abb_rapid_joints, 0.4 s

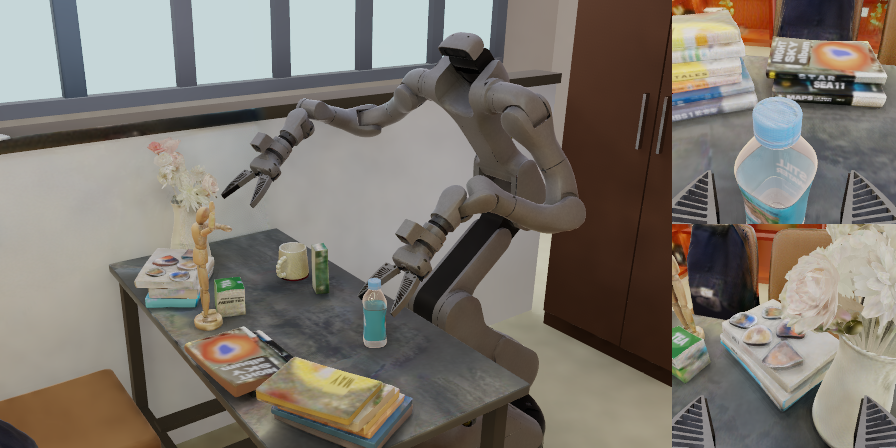R joints -72 -57 30 -125 67 -54 -2, 565 -357 208, 79 21 -57, 25 -97 0, 119. L joints 73 24 -5 -141 -53 57 42, 509 275 104, 80 8 -59, 11 -99 1, 103. Camera 1450 1490 868, -52 -78 -34, -83 56 0
T_ROB_R: MoveAbsJ [-72.3,-57.0,29.5,-124.9,67.1,-54.3,-2.0], vmax, fine, tool0;
T_ROB_R: g_MoveTo 119.1;
T_ROB_L: MoveAbsJ [73.1,24.1,-5.0,-141.4,-53.3,56.6,41.5], vmax, fine, tool0;
T_ROB_L: g_MoveTo 103.5;

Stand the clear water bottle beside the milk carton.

T_ROB_R: g_MoveTo 119.8;
T_ROB_L: MoveAbsJ [71.4,24.7,-3.8,-138.7,-52.0,55.3,40.6], vmax, fine, tool0;
T_ROB_L: g_MoveTo 103.8;
